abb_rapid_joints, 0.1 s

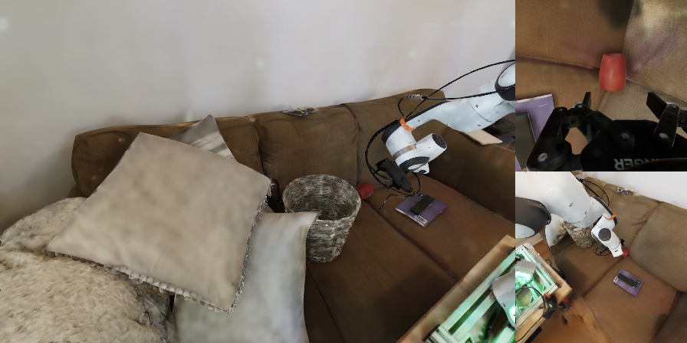R joints -50 68 28 -96 55 192 -19, 586 -346 153, 47 -9 -88, 88 15 45, 88. Camera 79 707 864, 69 -45 -57, -52 -85 5
MoveAbsJ [-50.2,67.6,27.9,-96.4,55.1,192.4,-18.9], vmax, fine, tool0;
g_MoveTo 88.4;

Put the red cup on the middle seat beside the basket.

MoveAbsJ [-46.6,69.9,24.9,-92.2,55.4,190.3,-17.4], vmax, fine, tool0;
g_MoveTo 88.8;
